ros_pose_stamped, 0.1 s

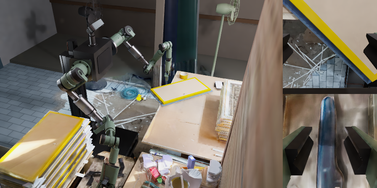R 376 -765 -23, -3 -59 -81, -100 3 1, 37. L 420 454 103, 2 1 -100, 3 -100 -1, 75. Camera 863 -1476 1272, -28 78 -56, 94 34 0
right_pose: {position: {x: 0.3756, y: -0.7652, z: -0.0230}, orientation: {x: 0.661, y: -0.683, z: 0.213, w: 0.226}}
right_gripper: {position: 0.0367}
left_pose: {position: {x: 0.4196, y: 0.4537, z: 0.1029}, orientation: {x: -1.000, y: -0.016, z: -0.011, w: 0.004}}
left_gripper: {position: 0.0754}

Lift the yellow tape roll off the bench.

right_pose: {position: {x: 0.3755, y: -0.7575, z: 0.0069}, orientation: {x: 0.661, y: -0.683, z: 0.214, w: 0.226}}
right_gripper: {position: 0.0383}
left_pose: {position: {x: 0.4198, y: 0.4536, z: 0.1027}, orientation: {x: -1.000, y: -0.015, z: -0.011, w: 0.004}}
